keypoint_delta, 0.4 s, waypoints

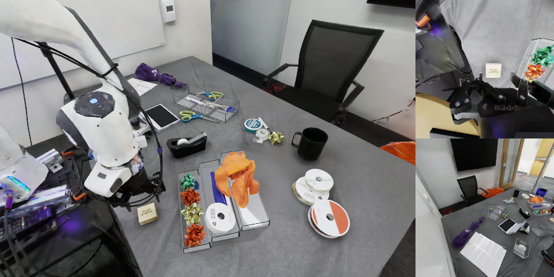R -212 536 327, 0 100 0, 94 0 33, 79. Camera 603, -3 67 75, 100 5 0

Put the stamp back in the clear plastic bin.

R498542498504500500495501498
